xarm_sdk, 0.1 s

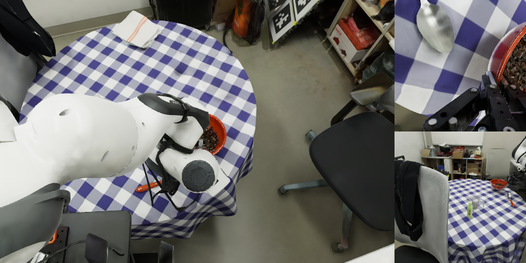R 362 -532 76, 48 -5 -87, 87 -8 49, 6. Camera 15 -503 931, 46 -2 -89, -5 -100 0
arm.set_servo_cartesian([362.0, -532.0, 75.5, 150.8, 0.3, 84.5])
arm.set_gripper_position(60)

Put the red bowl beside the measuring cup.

arm.set_servo_cartesian([360.7, -529.1, 81.9, 151.0, -0.2, 85.0])
arm.set_gripper_position(0)
